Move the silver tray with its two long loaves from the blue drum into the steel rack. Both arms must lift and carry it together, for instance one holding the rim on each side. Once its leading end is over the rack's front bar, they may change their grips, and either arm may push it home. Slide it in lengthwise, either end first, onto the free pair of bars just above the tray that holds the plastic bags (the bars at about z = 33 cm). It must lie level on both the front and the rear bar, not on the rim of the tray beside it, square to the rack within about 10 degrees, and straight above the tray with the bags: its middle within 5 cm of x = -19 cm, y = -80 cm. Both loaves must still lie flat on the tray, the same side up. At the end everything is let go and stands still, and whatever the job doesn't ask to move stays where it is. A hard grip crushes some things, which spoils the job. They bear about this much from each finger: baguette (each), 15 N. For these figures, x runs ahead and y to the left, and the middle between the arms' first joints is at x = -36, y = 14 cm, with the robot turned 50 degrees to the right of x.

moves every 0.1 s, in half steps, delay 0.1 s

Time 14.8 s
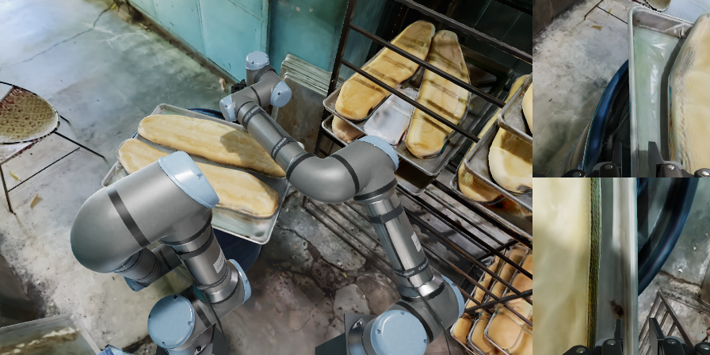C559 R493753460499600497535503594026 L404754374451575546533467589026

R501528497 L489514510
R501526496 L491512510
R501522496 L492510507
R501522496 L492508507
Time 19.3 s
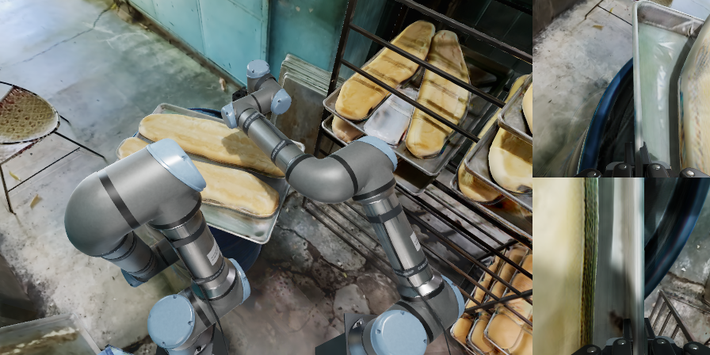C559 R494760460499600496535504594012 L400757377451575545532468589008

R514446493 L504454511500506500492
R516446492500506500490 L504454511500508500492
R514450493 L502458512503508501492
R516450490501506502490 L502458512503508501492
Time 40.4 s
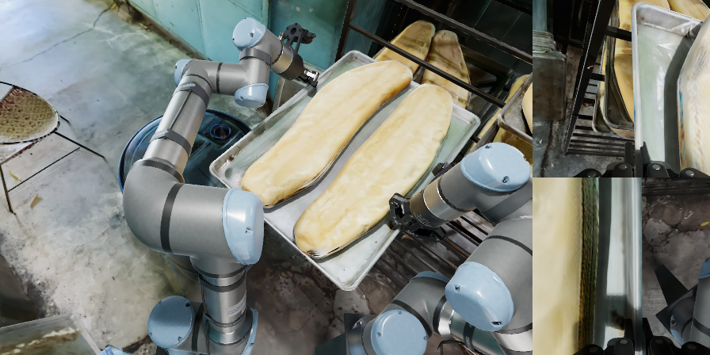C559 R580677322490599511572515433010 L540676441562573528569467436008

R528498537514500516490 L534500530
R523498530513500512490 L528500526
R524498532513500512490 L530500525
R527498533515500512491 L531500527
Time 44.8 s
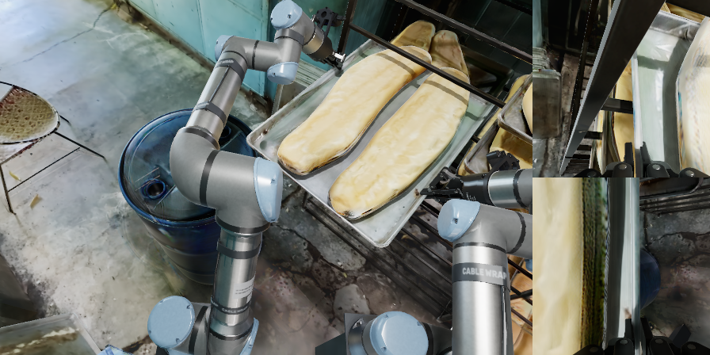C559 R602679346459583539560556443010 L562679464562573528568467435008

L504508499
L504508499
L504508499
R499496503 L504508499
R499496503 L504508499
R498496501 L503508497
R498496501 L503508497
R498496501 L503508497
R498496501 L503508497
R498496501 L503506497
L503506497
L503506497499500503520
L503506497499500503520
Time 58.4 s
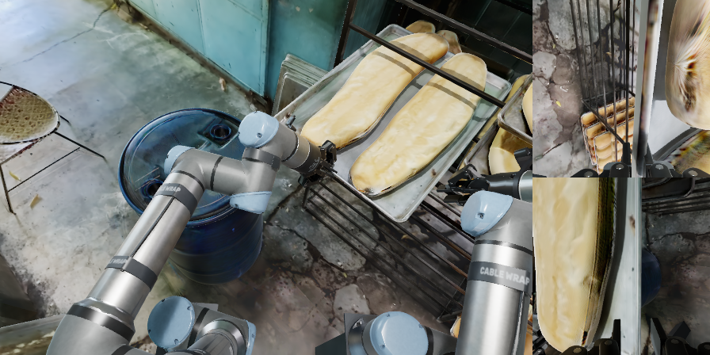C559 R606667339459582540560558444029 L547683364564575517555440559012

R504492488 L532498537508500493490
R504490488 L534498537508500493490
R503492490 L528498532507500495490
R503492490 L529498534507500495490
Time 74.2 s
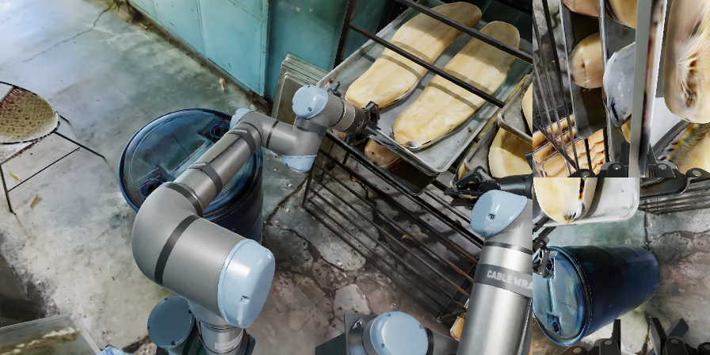C559 R606663335459582540560557444029 L583683400573563527546426549016

L494510500
L494510500
L494510502
L495510504
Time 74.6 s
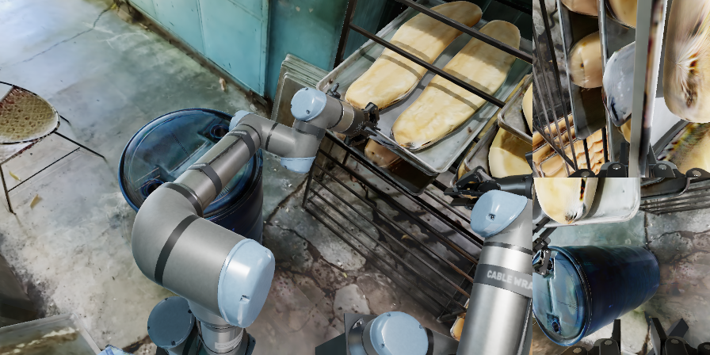C559 R606663335459582540560557444029 L583684400574562527545425548016

L498508505
L498508505
L498508507
L498508507
L501506508
L501506508
L501506508
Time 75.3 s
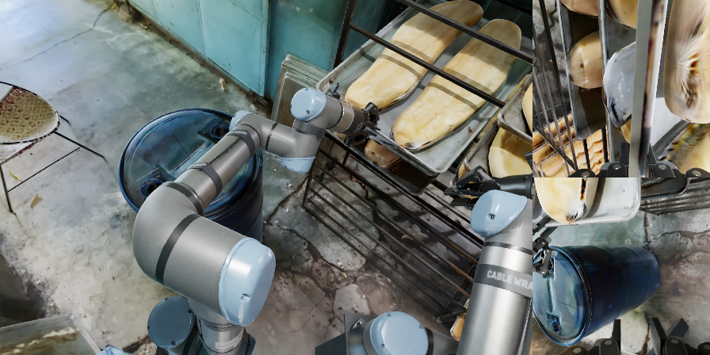C559 R606663335459582540560557444029 L583684400574562527545425548016

L500506506
L500504506
L500504506
L500504506
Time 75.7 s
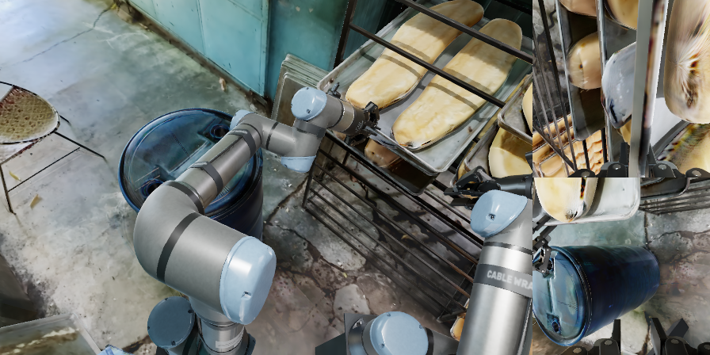C559 R606663335459582540560557444029 L583684401574562527545425548016

L500504506
L500500500
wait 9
L497504499495500504490
L495506498491500510490
L493506498488500513490
L492510496486500515490
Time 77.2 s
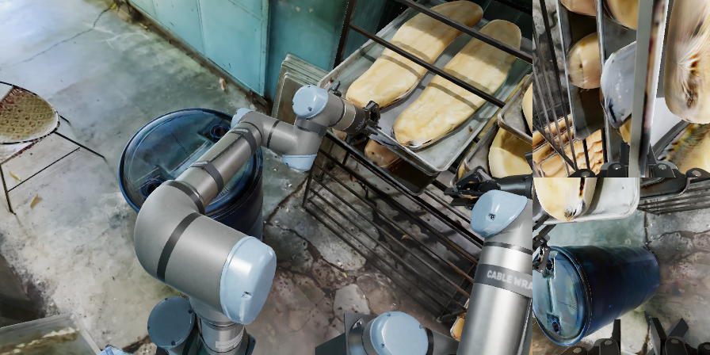C559 R606663335459582540560557444029 L583683401573564526547427550016

L490512497480500520490
L490512497475500526490
L490512497470500530490
L490514495465500534490
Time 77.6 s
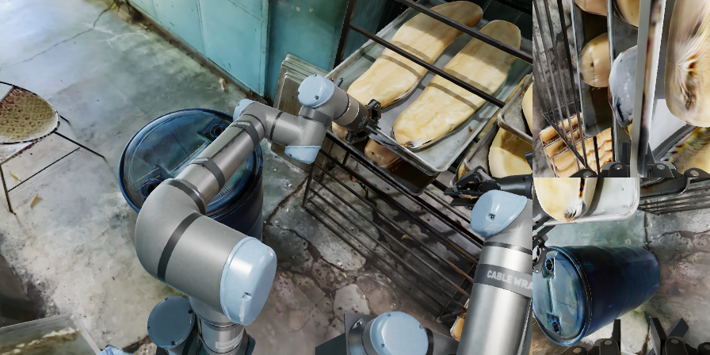C559 R606663335459582540560557444029 L583684401567571520552435555013

L490512495467500533487
L492512494468500530488
L494510496486500514490
L496508499502500499491
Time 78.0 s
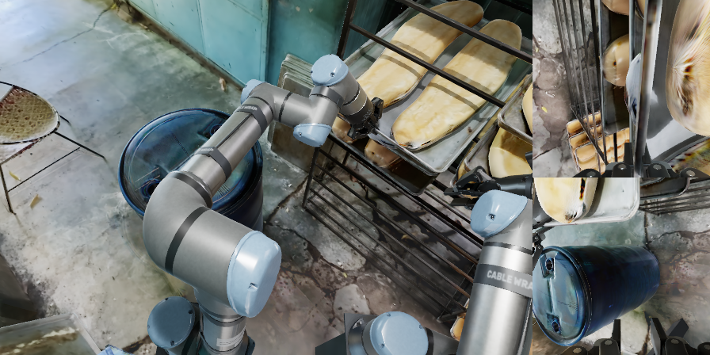C559 R606663335459582540560557444029 L582684400559580512559448562009

L498506501517500483491
L499504503529500473491
L501500504534500469491
L501496504534500469491
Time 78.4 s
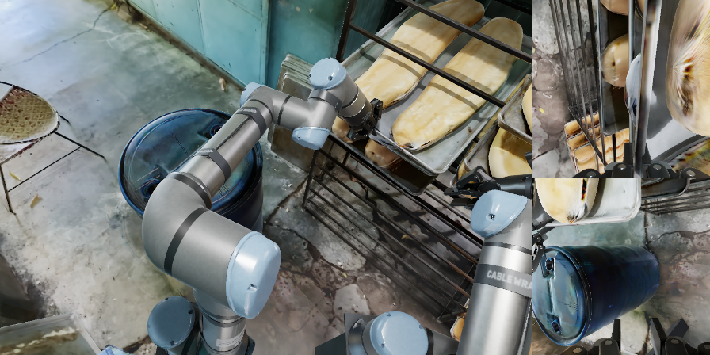C559 R606663335459582540560557444029 L583685400563576516556441558010

L499496504530500472490
L499496504525500476488
L497498503517500483487
L497498503511500490486
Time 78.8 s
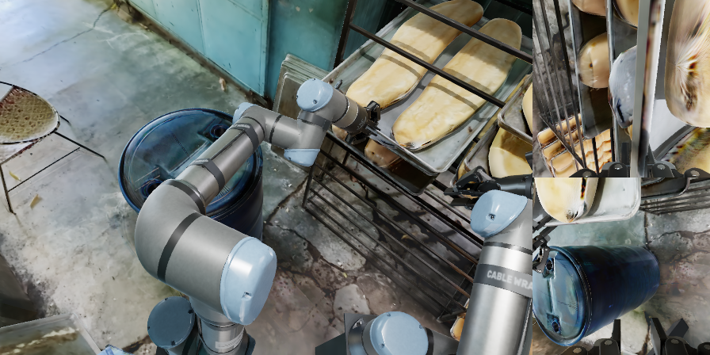C559 R606663335459582540560557444029 L583684401571567524549429551014

L497500503506498494485
L496500501503498497484
L496502501
L496502501
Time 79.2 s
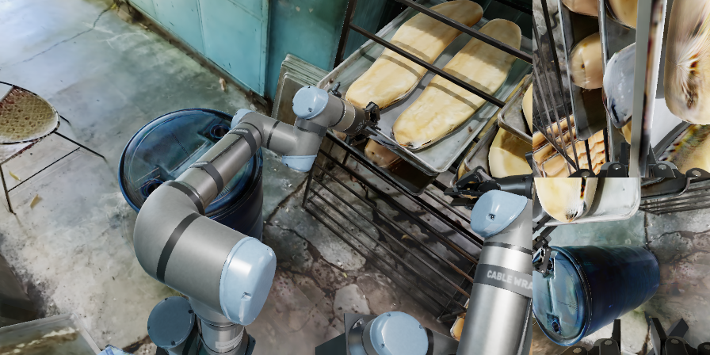C559 R606663335459582540560557444029 L583684401573563527546426549016

L496502501
L496502501
L496502501
L496502501
L496502501
L496502501
L496502501
L494504502
L494504500
L494504500
L494504500
L494506500
L494506500
L497506503
L498506505
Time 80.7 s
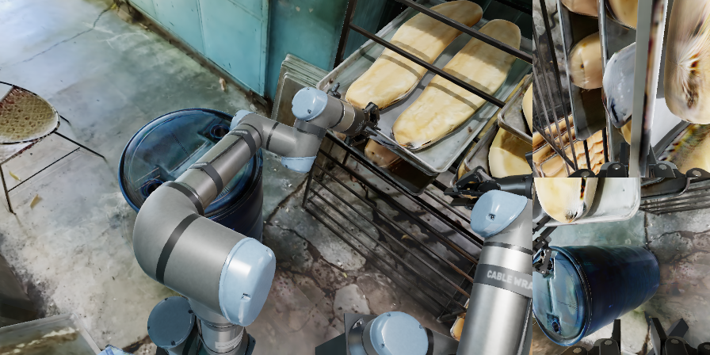C559 R606663335459582540560557444029 L583684401573562527546425548016

L500504506
L500504506
L500504506
L500504506
L500504506
L500504506
L500504506
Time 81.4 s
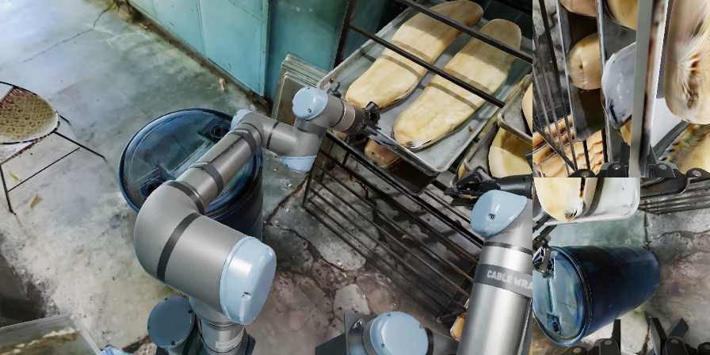C559 R606663335459582540560557444029 L583684401573562527546425548016

L500506506
L500506506
L503506508
L500500500
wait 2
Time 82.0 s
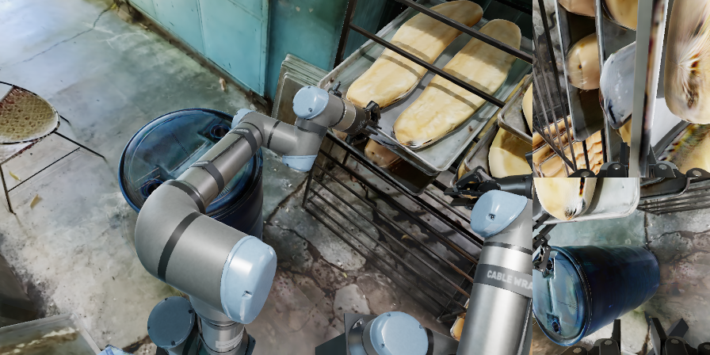C559 R606663335459582540560557444029 L584684401573562527546425548016

L491502493
L491504493
L491504493
L492504496
L495504498
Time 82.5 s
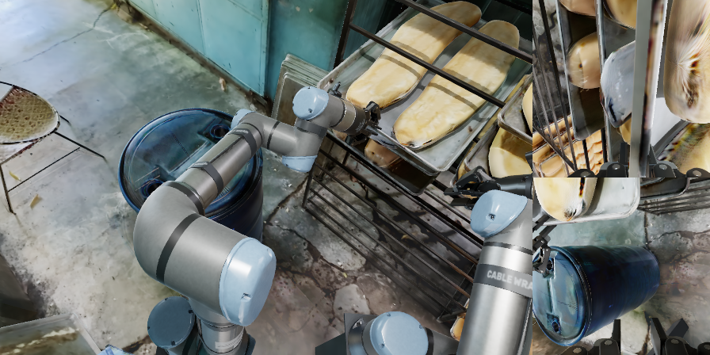C559 R606663335459582540560557444029 L583683401573562527546425548016

L496504499
L496504499
L496504499
L494506500495500504490
L492508501492500507490
L490510501489500510490
L488512502487500511490
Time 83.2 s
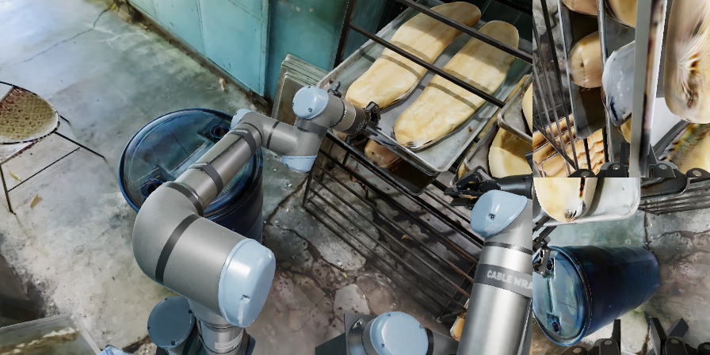C559 R606663335459582540560557444029 L583683400573564526547427549016

L488512502488500513490
L488512502483500517490
L489514500476498523490
L489514500470498530490
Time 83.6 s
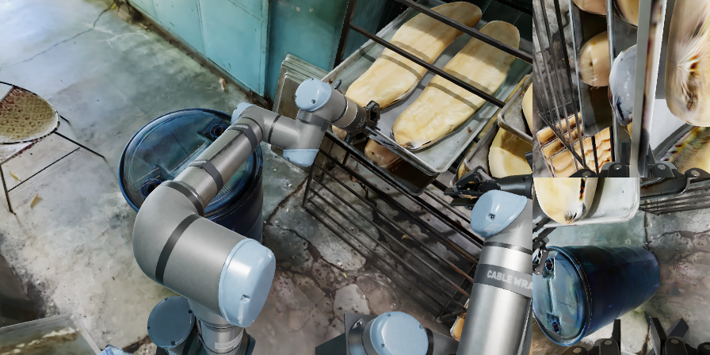C559 R606663335459582540560557444029 L582684400570568523550431553014

L489514498467498533490
L490512497467500533490
L490512495470500530488
L493510498486500514490
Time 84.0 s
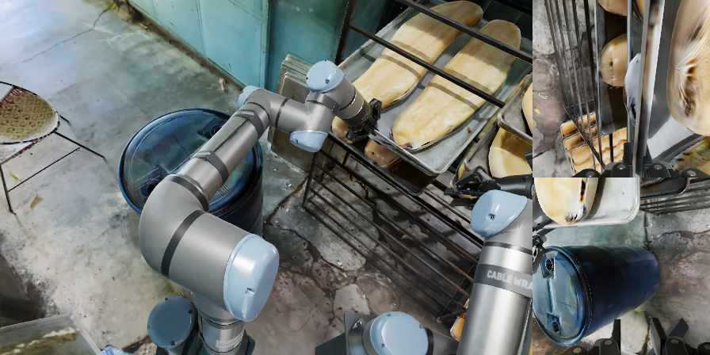C559 R606663335459582540560557444029 L582685400560579513558447562009

L496508499502500499491
L497506503517500483491
L499504504529500473491
L499498504532500470491
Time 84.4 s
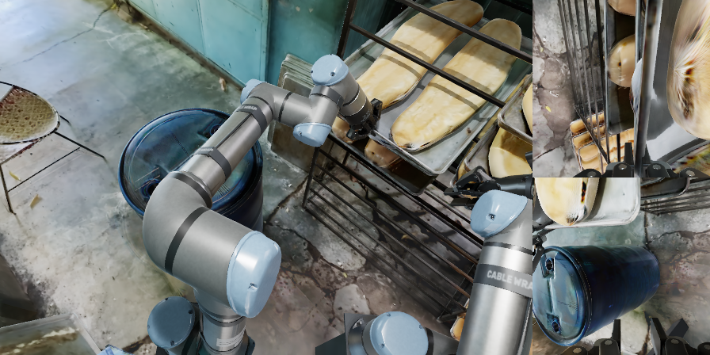C559 R606663335459582540560557444029 L582685400559579513558447561009

L499496504534500469491
L499494504530500472489
L499496504525500476488
L497498503517500483486
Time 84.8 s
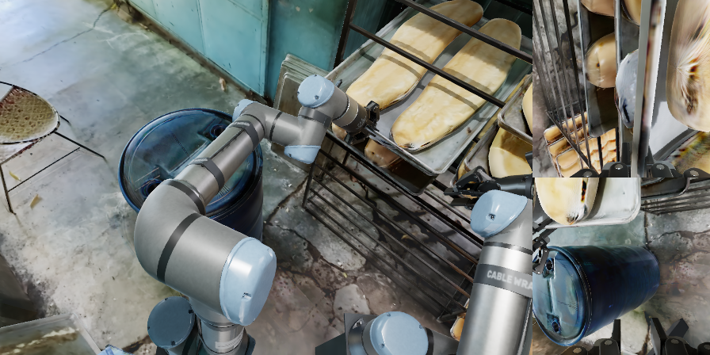C559 R606663335459582540560557444029 L582685400570568523550431552014

L497498503511498490485
L496500501506498494485
L496502501503498497484
L496502501
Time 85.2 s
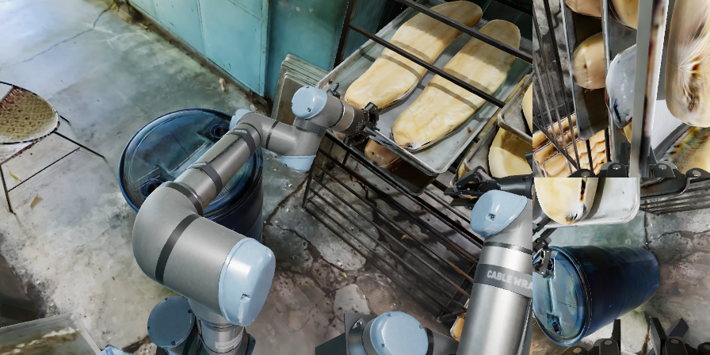C559 R606663335459582540560557444029 L582684400573563526546426549016

L496502501
L494502502
L494502502
L494502502
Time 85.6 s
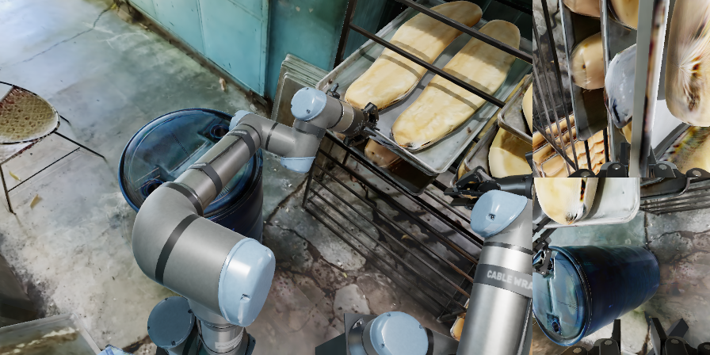C559 R606663335459582540560557444029 L582684400573563527546426549016

L496504501
L496504501
L496504501
L496504501
L497504503
L497504503
L497504503
L499504504
L499504504
L501502504
L503502503
L503502503
L503504503
L503504503
L503504503499498503490
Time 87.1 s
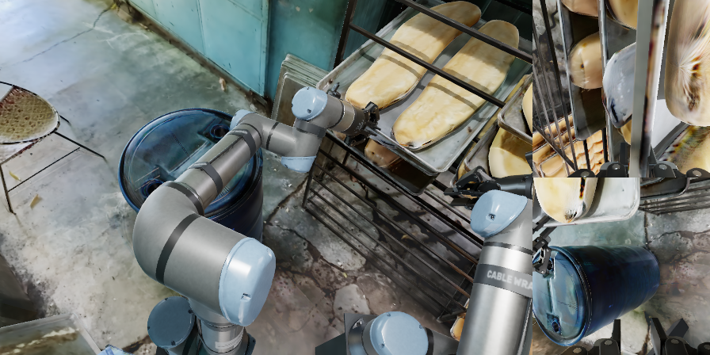C559 R606663335459582540560557444029 L583684401573562527546425549016

L505504502
L505504502
L505504502
L505506502498498501490
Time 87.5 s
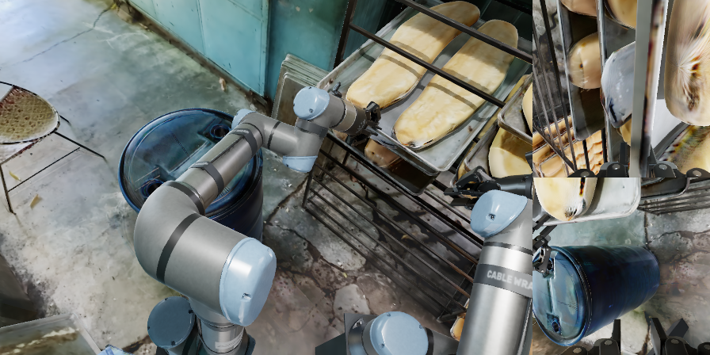C559 R606663335459582540560557444029 L584684401573563528546426549016

L505506502
L505506502
L505506502500498500490
L503506503
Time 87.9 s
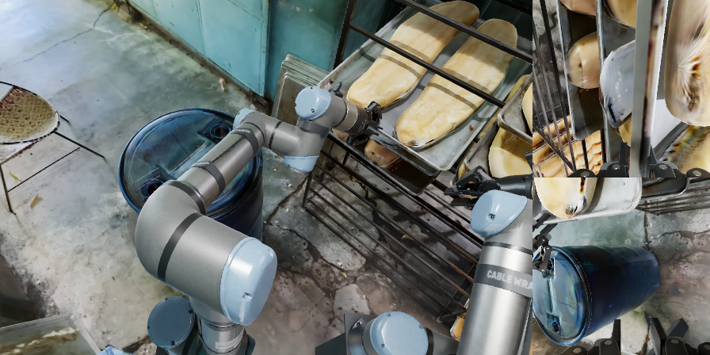C559 R606663335459582540560557444029 L585684401573563528545426549016

L503506503
L503504503501498502490
L505504502
L505504502499496503490
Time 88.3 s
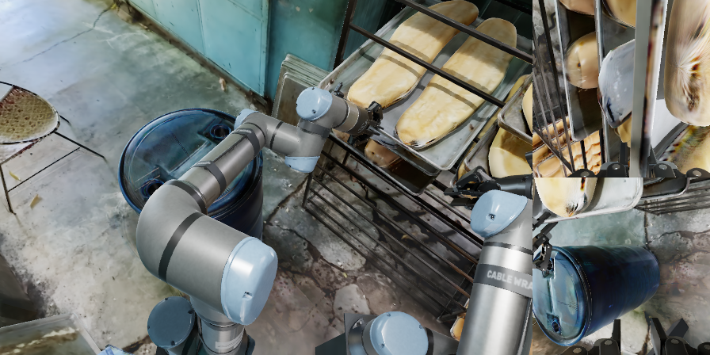C559 R606663335459582540560557444029 L585684401573563528545426549016

L505506502
L500500500500500500490
hold
L489502500
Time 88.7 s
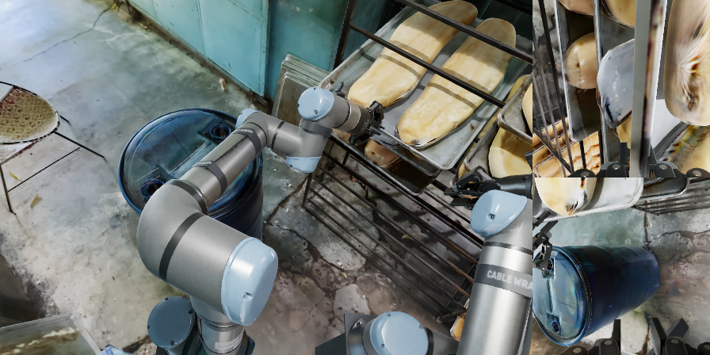C559 R606663335459582540560557444029 L586683401572563529545426550017

L489502500
L489502500
L489504500
L492504501
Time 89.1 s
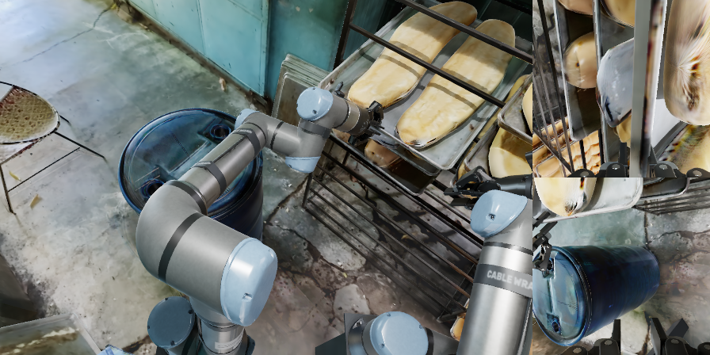C559 R606663335459582540560557444029 L585683401573562529545425549017

L494504502
L494504502
L494504502
L496506501499498503490
L496508501497496503490
L498508501497496503490
L500508500497496503490
L503506501
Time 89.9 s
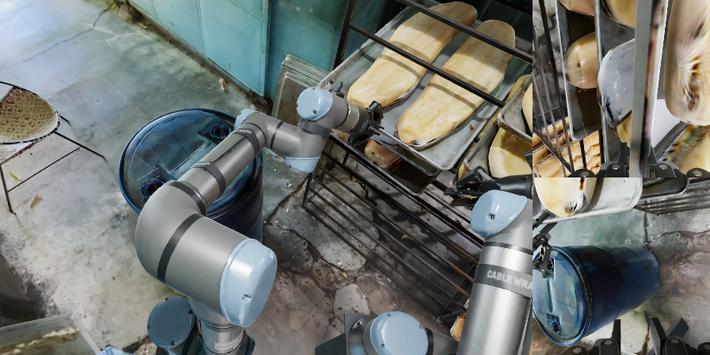C559 R606663335459582540560557444029 L585683401572563529545426550017

L503506501497498503490
L504502501
L503502501495498504490
L503500501495500504490
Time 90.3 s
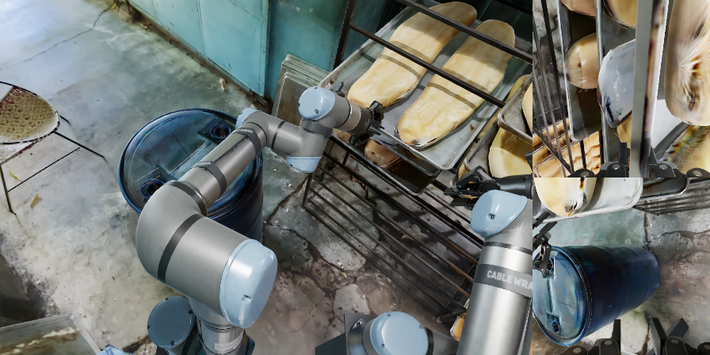C559 R606663335459582540560557444029 L585683401571564529545426551017

L501500502494500506490
L501498502494500506490
L501498502494500506490
L499498504496500506490
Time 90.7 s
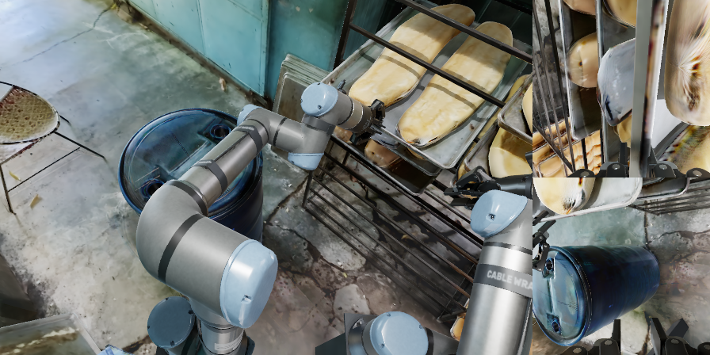C559 R606663335459582540560557444029 L586682401570566528546429553016

L501496504495500504490
L503494508
L503494509
L507494513
